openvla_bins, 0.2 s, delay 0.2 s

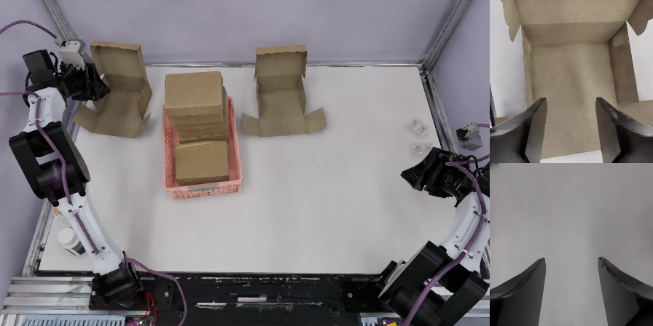R 410 27 899, -25 -41 88, 92 19 35, 50. L -425 -219 1086, 30 -43 85, 95 14 -26, 45. Camera 956, -2 -50 -87

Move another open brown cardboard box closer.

132 131 127 130 130 129 151 127 128 131 128 127 128 136
